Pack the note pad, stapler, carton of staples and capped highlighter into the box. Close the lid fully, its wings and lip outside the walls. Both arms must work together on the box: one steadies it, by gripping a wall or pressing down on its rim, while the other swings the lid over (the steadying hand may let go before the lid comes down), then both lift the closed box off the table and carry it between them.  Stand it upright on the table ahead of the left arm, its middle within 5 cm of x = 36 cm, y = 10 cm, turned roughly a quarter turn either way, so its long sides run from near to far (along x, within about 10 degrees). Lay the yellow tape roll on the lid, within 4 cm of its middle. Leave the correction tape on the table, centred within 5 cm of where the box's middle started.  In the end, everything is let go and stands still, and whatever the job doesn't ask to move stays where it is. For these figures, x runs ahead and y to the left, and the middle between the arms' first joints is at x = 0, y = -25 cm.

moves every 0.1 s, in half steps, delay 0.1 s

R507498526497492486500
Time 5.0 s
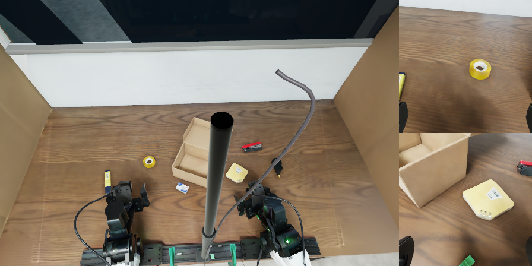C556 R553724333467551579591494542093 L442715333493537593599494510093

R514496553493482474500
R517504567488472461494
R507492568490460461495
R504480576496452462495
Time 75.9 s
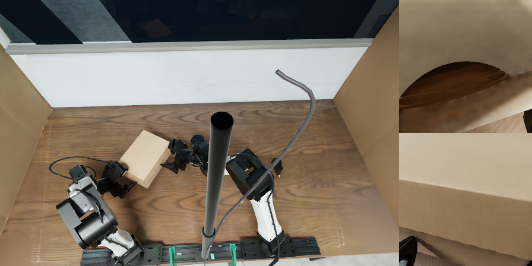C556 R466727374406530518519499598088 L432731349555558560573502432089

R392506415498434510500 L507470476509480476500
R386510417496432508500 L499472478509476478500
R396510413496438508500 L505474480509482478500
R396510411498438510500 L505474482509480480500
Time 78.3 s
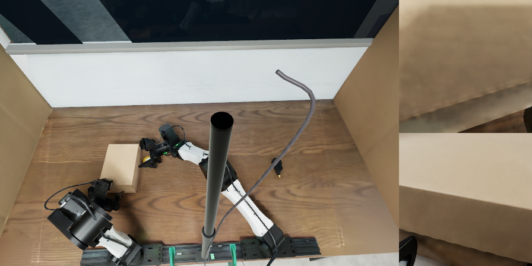C556 R435742378407529475474499597088 L415746340524559577595499470089

R518532503 L489496481
R522532507 L485494483
R524530509 L483494485
R523528513 L483494485
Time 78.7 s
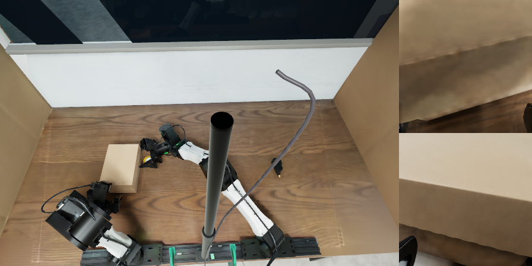C556 R436742378408530475473499596088 L414746337525560576596497471089

R520528511 L487496487
R516528507 L490496492
R514530503 L494496496
R512534501 L496498496
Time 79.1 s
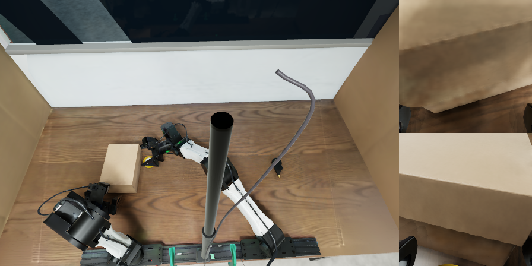C556 R437742380408529475473498596088 L412746336524560576595499470089

R512534501 L496498494
R512532501 L496498496
R510534500 L498498498
R508530498
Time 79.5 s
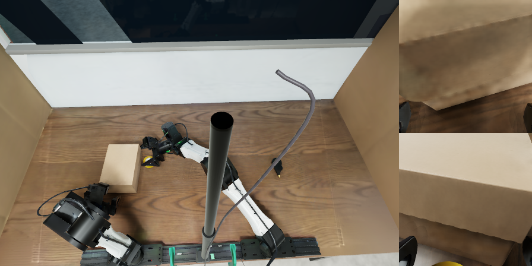C556 R438743380408529474472498596088 L412746336524560576596499471089

R504518496
R500504498
hold
hold
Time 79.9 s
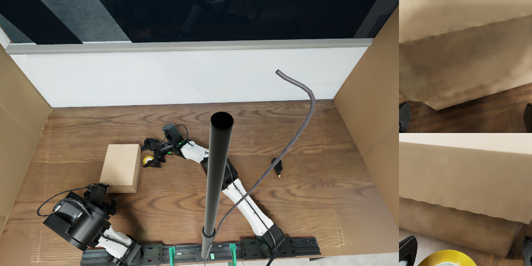C556 R439745380408529473472500596088 L412746336524560576596499471089

R526484507498502498500 L487476481500498504500
R551466514496502496500 L474454465500498508500
R579462516493506488500 L463438468499504522500
R587438518497510486500 L461438480498510534500
R589432518499512484500 L469444483492514536500
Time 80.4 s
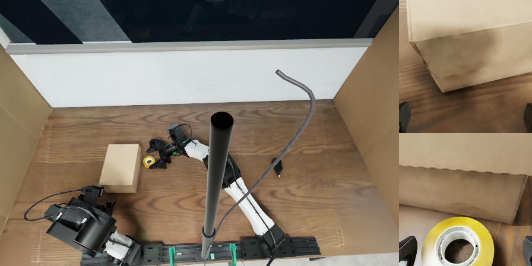C556 R445749380410533471472508596088 L410740331523561575596495474089

R555440515506508490500 L477470485491510528500
R552446506509508488500 L478472491489510530500
R562454497503510484500 L484468491485510527500
R578456498499512478500 L484456495485512531500
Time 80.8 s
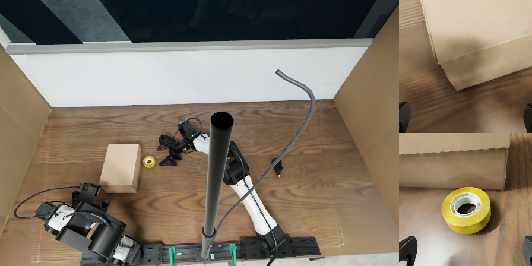C556 R458746382412540473479517596088 L407732329520565573595507469089

R586452508501516478500 L486456503484512533500
R588450510505516478500 L496464508483512531500
R588454504503516476500 L500468508481510527500
R586458502503516476500 L505474514479510527495
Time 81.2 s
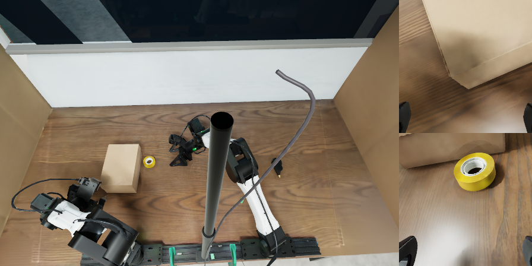C556 R472746380417550475488528595088 L406723329514571569591518463089

R588462504503516476500 L509480520479510527495
R586464504501516476500 L513486523479508525500
R588464504501518476495 L515490525479504523500
R590466502503520476495 L519490529477504523500
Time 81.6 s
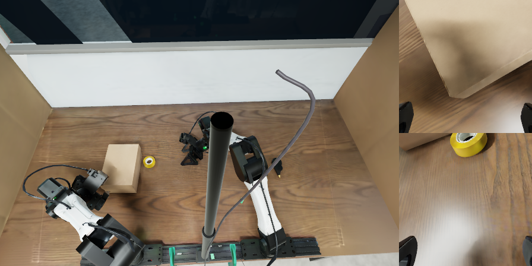C556 R488744380423560479502535594087 L410718334511578562583527451085

R588466500503520476500 L519490531479502523500
R590468498501520474500 L518492535479502525500
R592470498499522474500 L520494537479502525500
R590472498499522474500 L518494539479500527500
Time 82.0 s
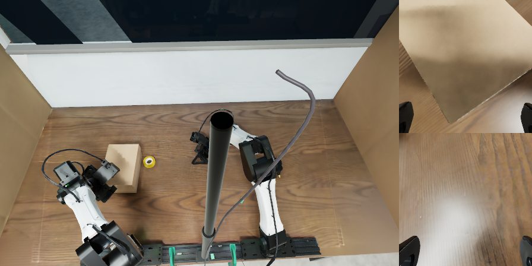C556 R500743380428568483514538592084 L416717339508583555576531443085

R592472496499524474500 L520498541479500527500
R594472496499524472500 L522504543477500525500
R594474494499526472500 L522506543477500525500
R596476494501526472500 L522506547477500525500
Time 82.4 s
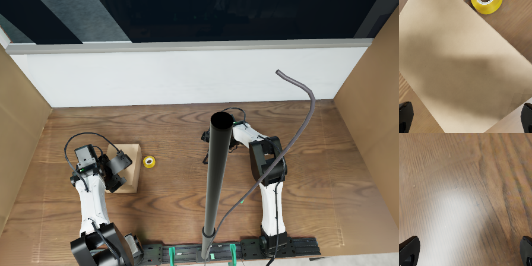C556 R517742380437576488531539587084 L424715348502589546565534432085

R596476492499528472500 L524506549479500527500
R597476490499528472500 L524506549481500527500
R596478492499530474500 L522506547481502527500
R599478491501530474500 L522506549481502527500
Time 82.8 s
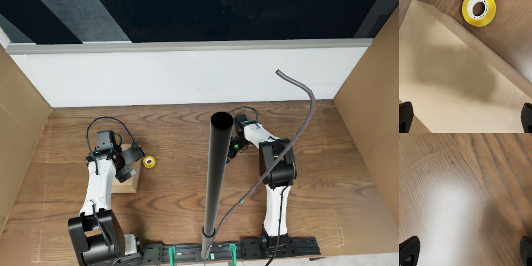C556 R530741380444583493545537582084 L431715355498593538557532425085

R599478489499530474500 L522506551483504527500
R599478487499530472495 L522510549483504529500
R599480489501530472495 L520510547483506529500
R597480486501532472500 L520512547483506527500
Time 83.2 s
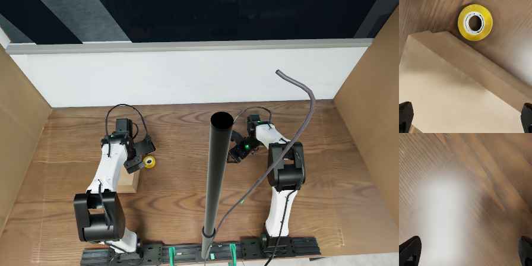C556 R547741379454589500562532572080 L439716363491596527547528416085

R599480485503532474500 L516514545483508527500
R599480485503532474500 L516518543483508527500
R599480485503532474500 L516520541485510527500
R599480485503532474500 L512526539485512527500
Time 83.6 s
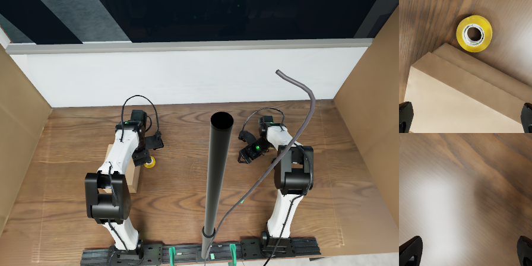C556 R562740378464593505575525561079 L444718370484597518538523411085

R599480485505534474500 L509530532483512527500
R599480487505534474500 L505534528481514527500
R599478487507534474500 L499542524481516527500
R599480487509534474500 L495550520483518527500
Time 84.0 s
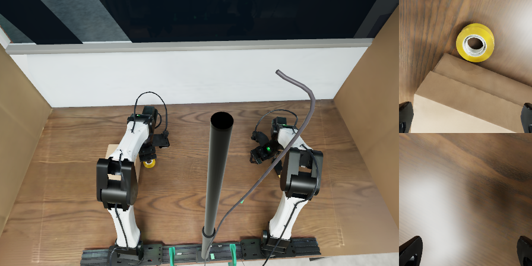C556 R577740377475596510586517548079 L447722374477597509531516406085

R597480486509534474500 L491552514481518527500
R567480487507524480500 L492538508487514523500
R559486487505522482495 L490538508489514522500
R553490488507520484495 L490538508489512520500
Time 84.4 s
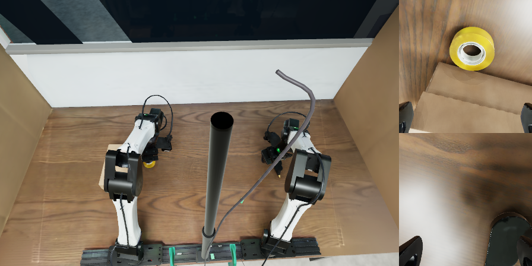C556 R589739377485598515593509536079 L447729375471596503524510403085

R557492487507522484500 L490546506487512519500
R551492486507520486500 L492544506487512519500
R543490486507516486500 L492534508491512518500
R535488488505514488500 L494528510495510516500
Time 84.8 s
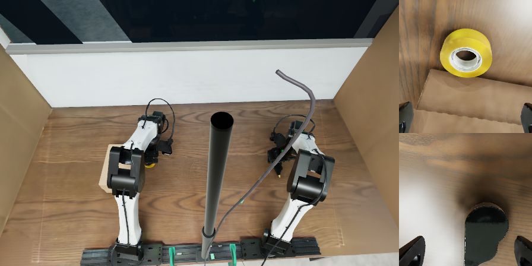C556 R597741376491598519596504528075 L446734375467594497519504402085

R529486487505512488500 L494524510497508516500
R520490491504510490500 L494524510497508514500
R512494491504508492500 L496528508497506514500
R508500490502506492500 L496530508497506512500
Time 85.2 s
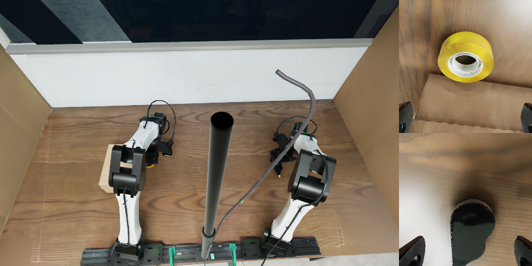C556 R600742376494598520597501525075 L446737375466594497517503402085

R508504490502506494500 L496532506497506512500
R507500488500506494500 L494528502497504512500
R507500486500506494500 L494524498497504512500
R507498486500506494500 L494522496495504512500
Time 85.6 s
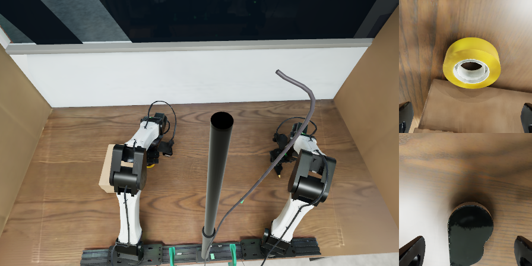C556 R600743377494598521597500525075 L446738377466594498517504401085

R507498486498506494500 L494522494495504512500
R507496488500506494500 L494522494495504512500
R507494488500506494500 L492522492495504512500
R504492490500504496500 L494520490493504512500
